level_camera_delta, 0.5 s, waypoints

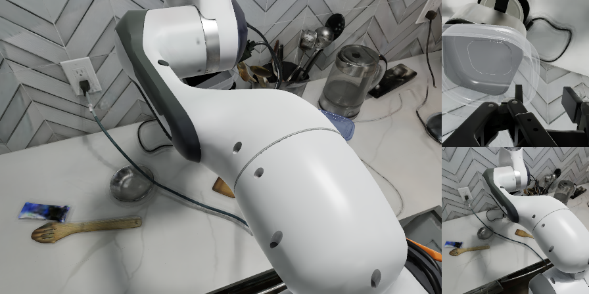R -89 442 581, -18 89 42, -82 10 -57, 47. Camera 801, 1 78 62, 100 -1 0

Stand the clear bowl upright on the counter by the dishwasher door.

R493503515497500499501
